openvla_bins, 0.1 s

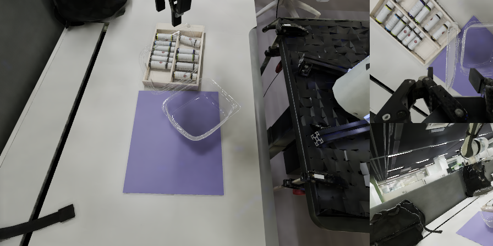R -37 -247 472, -1 46 89, 60 71 -36, 61. Camera 566, 0 -45 -89

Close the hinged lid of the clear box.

126 130 128 127 127 127 173
